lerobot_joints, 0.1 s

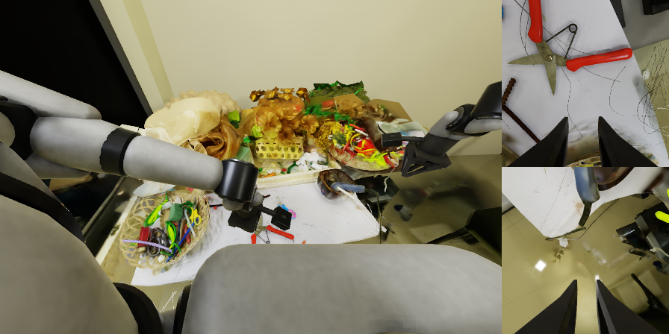R joints -107 66 -116 -87 36 24 -57, 390 -408 214, -1 1 -100, 89 -46 -1, 16. L joints -78 49 -101 -141 13 62 -38, 265 72 124, -2 0 -100, -95 31 2, 25. Torso joints 539. Base. Camera 63 61 574, 69 0 -72, 0 -100 0
{"right_j1.pos": -107.0, "right_j2.pos": 66.2, "right_j3.pos": -115.5, "right_j4.pos": -86.6, "right_j5.pos": 35.7, "right_j6.pos": 24.4, "right_j7.pos": -57.4, "right_grip.pos": 18, "left_j1.pos": -78.0, "left_j2.pos": 48.7, "left_j3.pos": -100.6, "left_j4.pos": -140.7, "left_j5.pos": 13.1, "left_j6.pos": 62.0, "left_j7.pos": -38.3, "left_grip.pos": 28, "t1.pos": 539.0, "forward.pos": 0.0, "left.pos": 0.0, "turn_left.pos": 0.0}

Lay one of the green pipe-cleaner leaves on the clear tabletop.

{"right_j1.pos": -107.0, "right_j2.pos": 66.2, "right_j3.pos": -115.5, "right_j4.pos": -86.6, "right_j5.pos": 35.7, "right_j6.pos": 24.4, "right_j7.pos": -57.4, "right_grip.pos": 19, "left_j1.pos": -84.7, "left_j2.pos": 62.4, "left_j3.pos": -109.8, "left_j4.pos": -142.4, "left_j5.pos": 6.8, "left_j6.pos": 50.9, "left_j7.pos": -39.5, "left_grip.pos": 30, "t1.pos": 539.0, "forward.pos": 0.0, "left.pos": 0.0, "turn_left.pos": 0.0}
